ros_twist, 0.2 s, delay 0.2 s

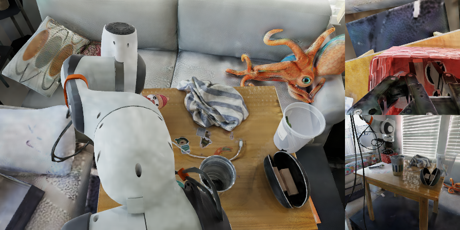R 561 313 38, -13 14 -98, 99 1 -13, 28. Camera 143 24 800, 53 13 -84, 25 -97 1

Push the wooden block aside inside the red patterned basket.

twist: {linear: {x: 0.000, y: 0.000, z: 0.002}, angular: {x: 0.00, y: 0.00, z: 0.00}}
gripper: {position: 0.028}
